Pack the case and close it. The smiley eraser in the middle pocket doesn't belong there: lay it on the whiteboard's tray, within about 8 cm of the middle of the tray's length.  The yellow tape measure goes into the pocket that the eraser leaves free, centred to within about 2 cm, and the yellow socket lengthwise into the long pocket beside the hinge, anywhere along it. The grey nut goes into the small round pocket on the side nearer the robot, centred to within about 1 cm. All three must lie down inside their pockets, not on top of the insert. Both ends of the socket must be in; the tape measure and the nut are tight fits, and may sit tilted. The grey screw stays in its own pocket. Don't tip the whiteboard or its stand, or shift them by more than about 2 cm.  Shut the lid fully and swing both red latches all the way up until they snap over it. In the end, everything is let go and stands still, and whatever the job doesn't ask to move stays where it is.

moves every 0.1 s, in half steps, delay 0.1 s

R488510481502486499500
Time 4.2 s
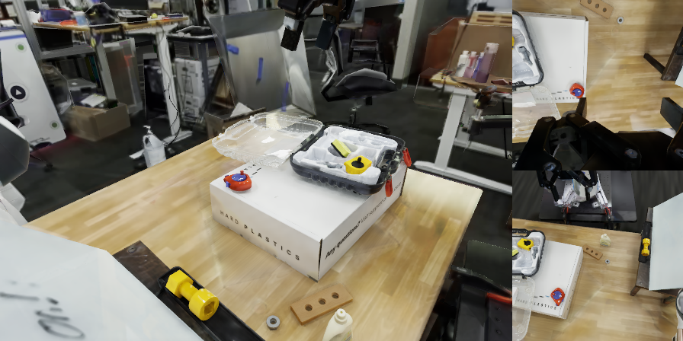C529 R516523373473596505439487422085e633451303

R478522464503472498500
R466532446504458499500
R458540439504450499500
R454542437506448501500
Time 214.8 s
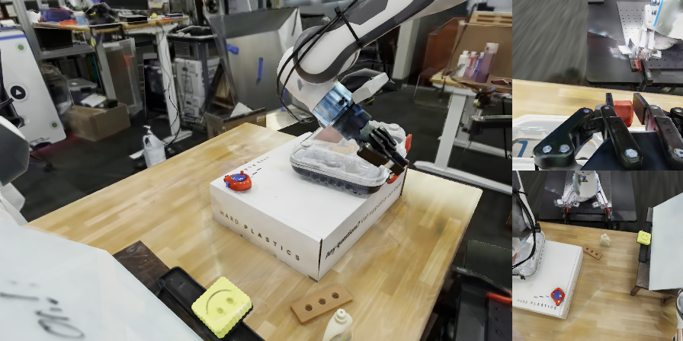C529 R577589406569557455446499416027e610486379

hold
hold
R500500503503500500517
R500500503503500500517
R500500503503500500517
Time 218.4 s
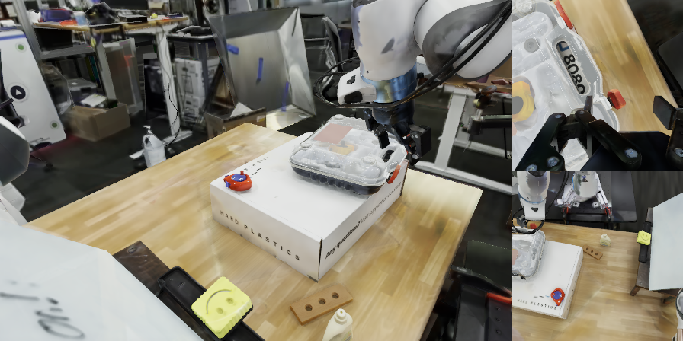C529 R573582407531591527552507415072e645461343

R470484513503448540507
R470482513503448540500
R470480513505448539507
R473478514505448539500
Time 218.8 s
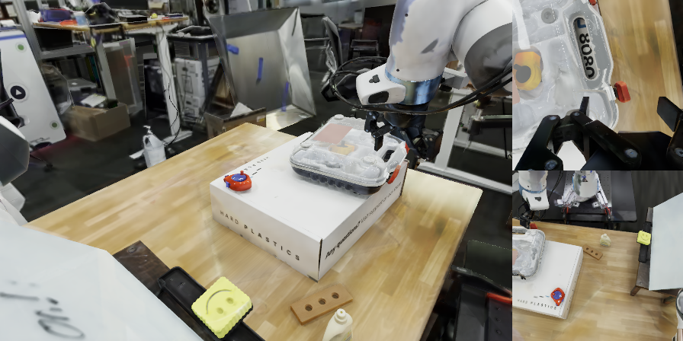C529 R571584406510594532570516430079e660467340

R477480515504456535505e606576477
R481480517504462532500e590570479
R483478521505476524500
R486478521505486516500
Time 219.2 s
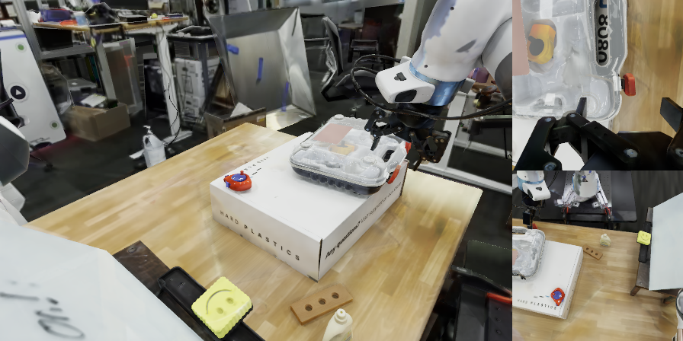C529 R569584406492594532579526444084e670473337

R487478523506492511500
R490478526505494509500
R492478526506496508500
R494478528506496508500
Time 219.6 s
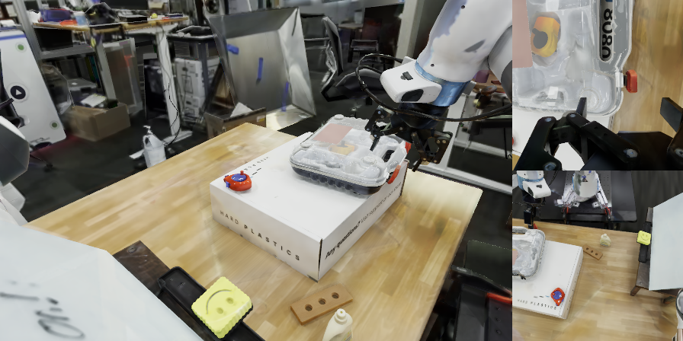C529 R568584405490594532580527446084e673475337

R495480526505498506500
R499486521502498506500
R501490514
R502496509
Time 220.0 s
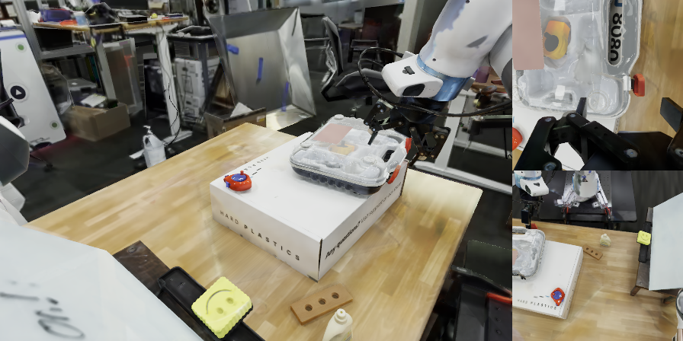C529 R568581408486593534580531448084e675477337

hold
hold
hold
hold
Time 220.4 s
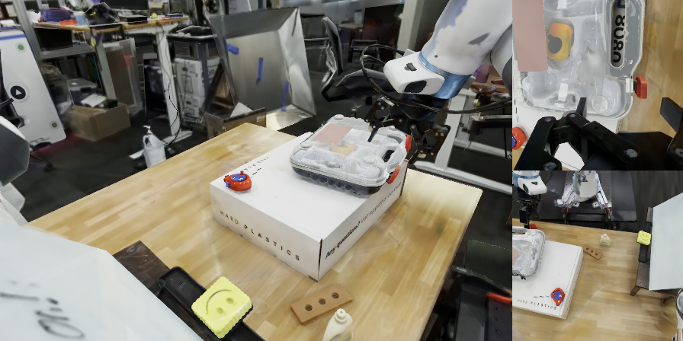C529 R568581409485593534579532448084e676478337

hold
hold
hold
hold
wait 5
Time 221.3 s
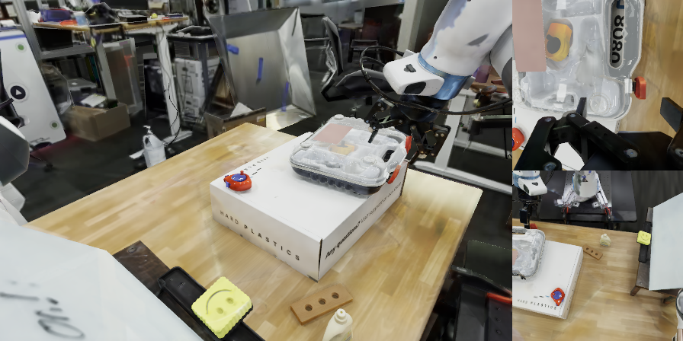C529 R568582408486593534580531448084e675478337

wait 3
R495512504
R490524507
R487532510
R488532514
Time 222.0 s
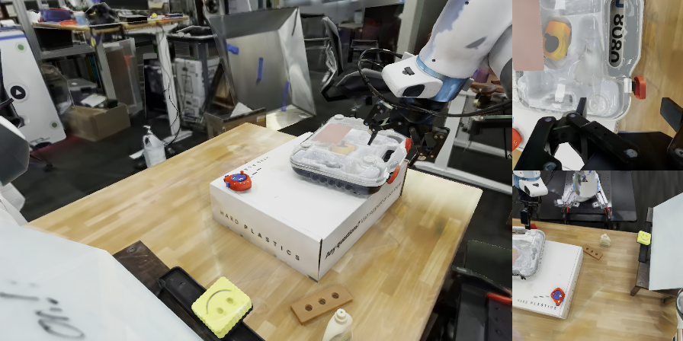C529 R568584408487593533580530448084e674478339

R488528514
R489524516
R489522516
R491514512502502506500
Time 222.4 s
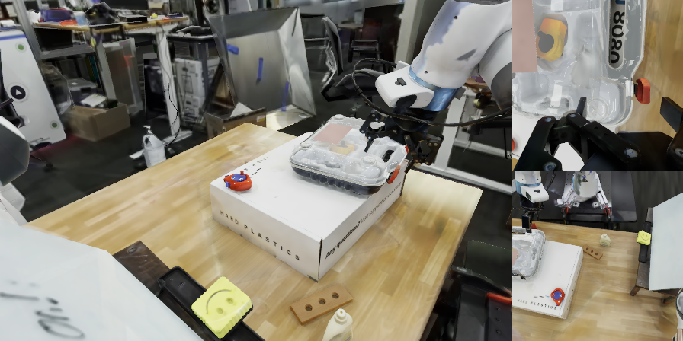C529 R567588410488594533581528448084e672478343

R490514510502502506500
R490514510502502506500
R490514510
R492510509
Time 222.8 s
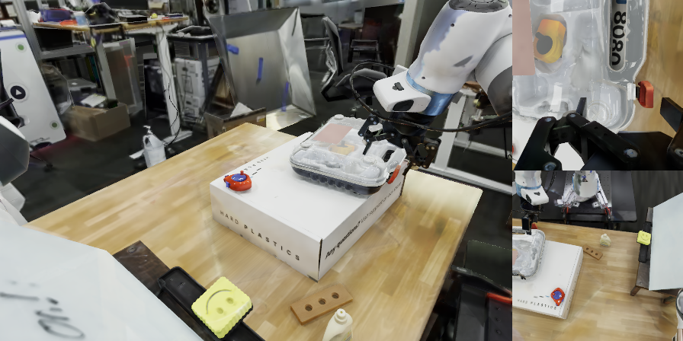C529 R567590410489593534580529448084e671478345

R490506507
R492504506
R492502503
R492502503
